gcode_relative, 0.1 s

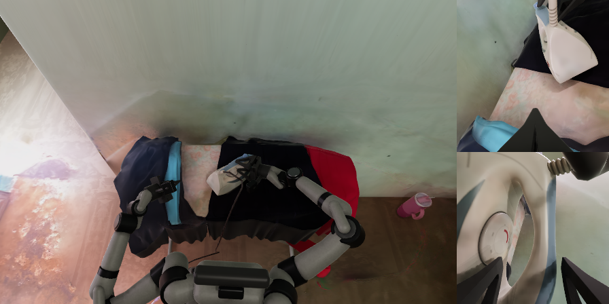R 473 -23 120, 31 92 -25, 23 18 96, 54. L 368 215 157, 62 -68 -39, -76 -41 -50, 0. Camera -91 22 1146, 52 0 -85, 5 -100 3

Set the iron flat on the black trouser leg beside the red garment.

T1 G91 G1 X1.4 Y2.3 Z-1.1 A0.0 B0.0 C0.0 S54.2
